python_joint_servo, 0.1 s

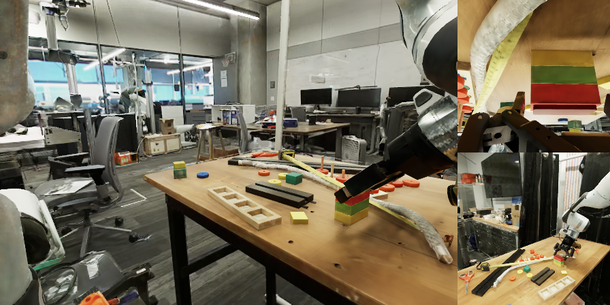R joints -28 24 -2 -112 44 106 -138, 529 -121 49, 6 71 -70, -100 9 1, 82. Camera 64 -313 227, 64 74 -20, 76 -65 -3
arm.servo_j([-0.486, 0.425, -0.034, -1.952, 0.759, 1.853, -2.413])
arm.gripper.move(0.082)

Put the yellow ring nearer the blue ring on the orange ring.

arm.servo_j([-0.491, 0.429, -0.032, -1.939, 0.757, 1.851, -2.411])
arm.gripper.move(0.081)
